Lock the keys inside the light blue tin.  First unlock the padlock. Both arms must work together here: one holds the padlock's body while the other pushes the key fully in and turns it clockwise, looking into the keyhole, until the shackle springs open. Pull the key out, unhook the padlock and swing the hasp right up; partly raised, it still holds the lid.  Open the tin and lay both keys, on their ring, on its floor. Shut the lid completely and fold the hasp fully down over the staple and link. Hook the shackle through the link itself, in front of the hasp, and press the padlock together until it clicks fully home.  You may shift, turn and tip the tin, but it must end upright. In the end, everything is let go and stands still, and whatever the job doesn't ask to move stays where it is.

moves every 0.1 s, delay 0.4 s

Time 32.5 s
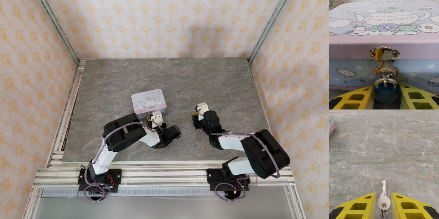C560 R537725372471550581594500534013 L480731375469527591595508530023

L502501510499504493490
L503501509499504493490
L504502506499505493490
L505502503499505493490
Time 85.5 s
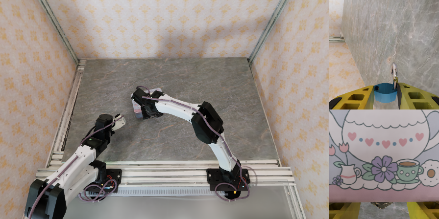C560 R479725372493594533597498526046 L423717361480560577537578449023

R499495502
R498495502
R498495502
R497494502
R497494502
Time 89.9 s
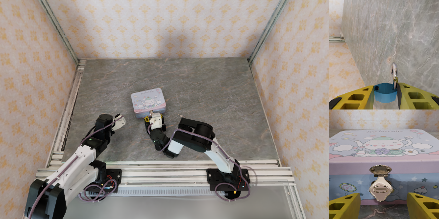C560 R479728371475513596597500525046 L423717361480560577537578449023

R501502500
R501502500
R501502500
R501502500
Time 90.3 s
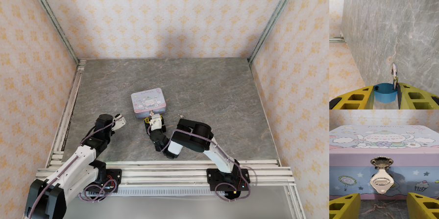C560 R479730371475513596597499525046 L423717361480560577537578449023

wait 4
R499501500500500500461
R498502501500500500461
R498497501500500500481
R498489501
R497482502
R497477502
R497471503
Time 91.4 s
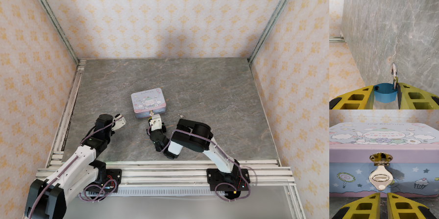C560 R479731370475514596597498525005 L423717361480560577537578449023

R496466505
R496467507
R496471510
R495477508
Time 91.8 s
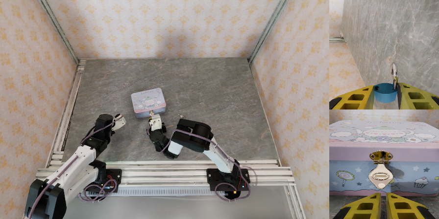C560 R479730370475514596597497525004 L423717361480560577537578449023

R495480508
R494480507
R494479506501499503500
R493478506501499503500
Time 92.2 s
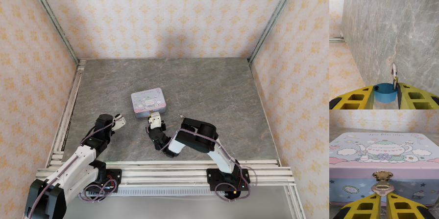C560 R479725371475514596597497525004 L423717361480560577537578449023

R494480505501499503500
R495487503
R498497501
R500503500
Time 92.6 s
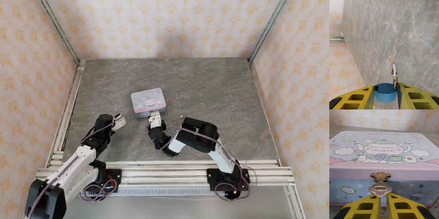C560 R479724372476515596597496525004 L423717361480560577537578449023

R500503500
hold
hold
hold
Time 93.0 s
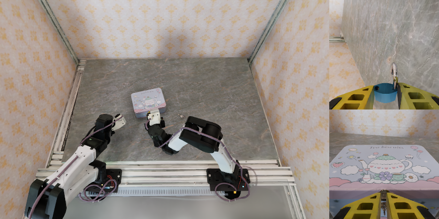C560 R478719373475513596597499525004 L423717361480560577537578449023

hold
hold
R501501498500500501514
R501501496500500500514
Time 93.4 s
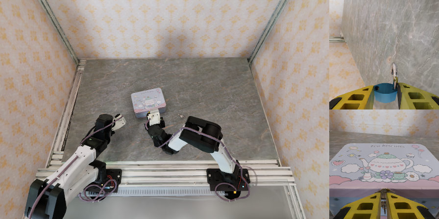C560 R477720373475514596597498526004 L423717361480560577537578449023

R501501496500500500525
R501501496500500500518
R502501497500501500509
R502501497
R503501498
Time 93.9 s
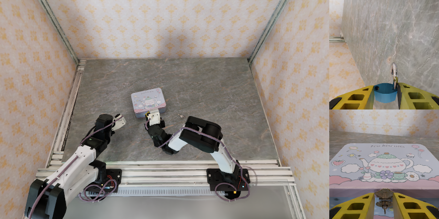C560 R477720373475514596597498526021 L423717361480560577537578449023

R503501498
R503501498
R503501498
R502501498
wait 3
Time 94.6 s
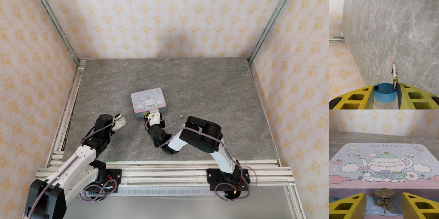C560 R478720373475514596597498526034 L423717361480560577537578449023

hold
hold
hold
R499499503
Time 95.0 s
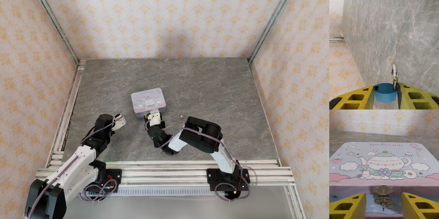C560 R478720372476514596597497525034 L423717361480560577537578449023

R498499506500499501500
R498499509
R497499508
R496499507
R496499506
R495499506
R495499506
R495499505
R495499503
R496501501
R498503500
R500503500
R500503500
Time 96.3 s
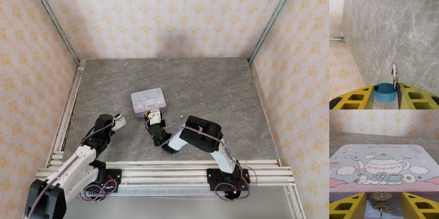C560 R478719374476514596597498525034 L423717361480560577537578449023

R501503500
R501503500
R501503500
R501503500
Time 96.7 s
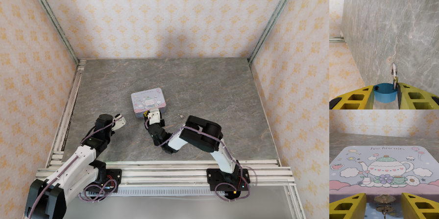C560 R477719374475514596597499526034 L423717361480560577537578449023

R500502500
hold
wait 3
R500500501500499500495
R500500501500499500495
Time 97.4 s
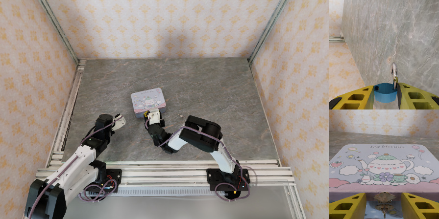C560 R477720374475514596597499526034 L423717361480560577537578449023

R501500501500500500493
R501499500500500500493
R500500500500500500493
R500499500500500500493
R500499500500500500493
R500500500500500500495
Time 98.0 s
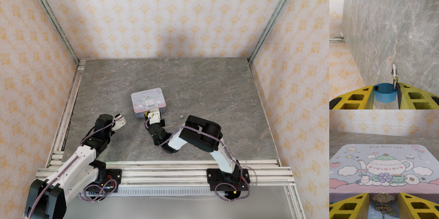C560 R477720374475514596597498526026 L423717361480560577537578449023

R500500500500500500495
R500499500500500500506
hold
hold
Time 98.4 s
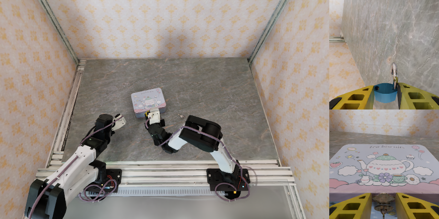C560 R477720374475514596597498526023 L423717361480560577537578449023

hold
R500491501493500498500
R499482503486500496500
R499472506480500494500
R499463507478500495500
R501462509478500495500
R503470508479500493500
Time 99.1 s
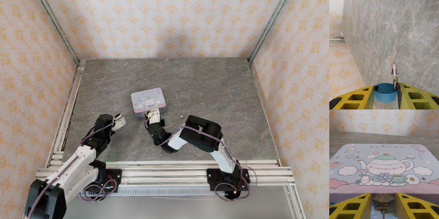C560 R477720375475517595596498526023 L423717361480560577537578449023

R504475510479500493500
R503475512480500493500
R503473516481501494500
R502474519482501494500
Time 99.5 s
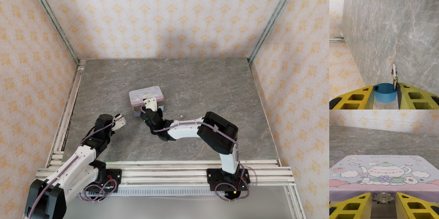C560 R474706380475533591596499527023 L423717361480560577537578449023

R501486519482501494500
R501501516482500492500
R502509511483500492500
R504511504487501494500
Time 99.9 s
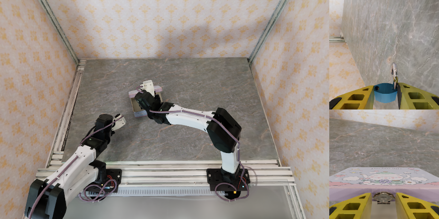C560 R472694387476547585596500527023 L423717361480560577537578449023

R505509502489501495500
R504508503491501496500
R503506506492502497500
R503505507493502497500
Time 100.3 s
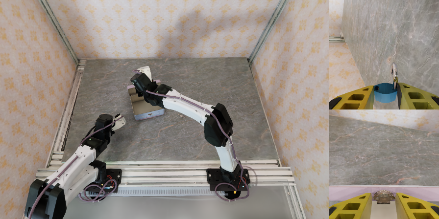C560 R470688395477558578596500528023 L423717361480560577537578449023

R503505505493502497500
R503504505494502498500
R503504504494502498500
R504503504495503498500
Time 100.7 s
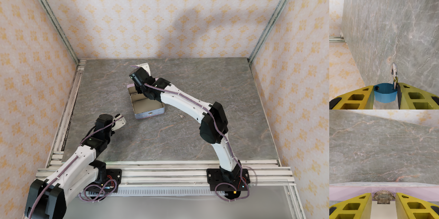C560 R470688398478564574596499529023 L423717361480560577537578449023

R504503502496503498500
R505503500497503498500
R505504498497502499500
R505503498498502499500
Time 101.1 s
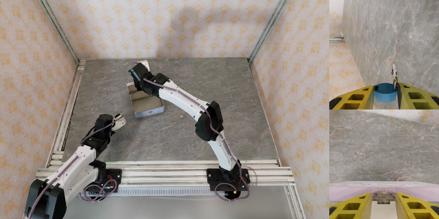C560 R469688400479567571596499529023 L423717361480560577537578449023

R505503499498502499500
R505504499498502499500
R505503498498502499500
R504503499
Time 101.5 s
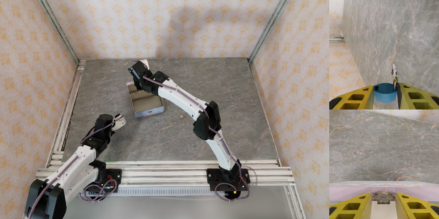C560 R469688401480568570596499529023 L423717361480560577537578449023

R504503499
R503503499
R501503500
R501503500
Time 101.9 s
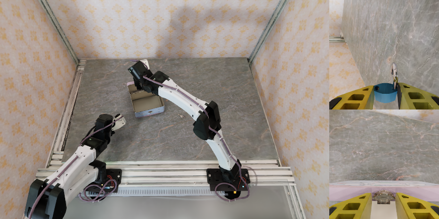C560 R469688401480569570596499528023 L423717361480560577537578449023

R501503500
R501503500
R501503500
R501502500
R501502500
R501502500
R501502500
R501502500
R501502500
R501502500
R500502500
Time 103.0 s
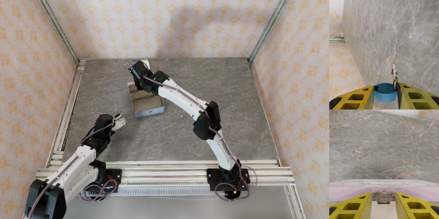C560 R470688400481569569596500527023 L423717361480560577537578449023

R501502500
R501502500
R500502500500500499523
R501502500500500499523
R500501501501500499514
R498496501
R497495501
R497495501
R497495501
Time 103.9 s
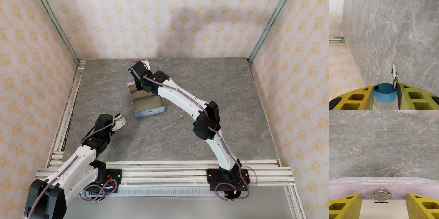C560 R471690400482571568596499526045 L423717361480560577537578449023

R497495501
R497495501
R497496501
R497496501
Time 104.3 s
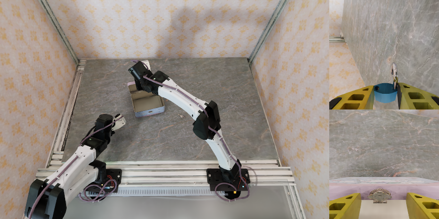C560 R471690400483571569597498526045 L423717361480560577537578449023

R498496501
R499497501
R499498500
hold
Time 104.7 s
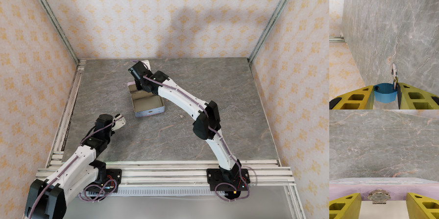C560 R471689401483570569597498526045 L423717361480560577537578449023

R509493489499497500500
R518487478498495499500
R524481471497494499500
R527480469495488497495
